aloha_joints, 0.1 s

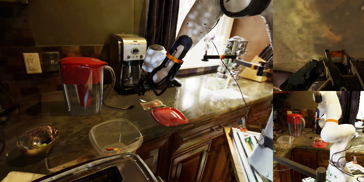R joints -4 27 -21 -121 -16 171 42, 613 -285 15, 29 -33 -90, 75 67 0, 27. Camera 345 594 409, 30 -88 -38, -94 -34 4
[-0.070, 0.473, -0.360, -2.113, -0.273, 2.984, 0.737, 0.31]

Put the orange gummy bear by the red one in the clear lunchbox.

[-0.078, 0.467, -0.350, -2.116, -0.270, 2.982, 0.731, 0.00]
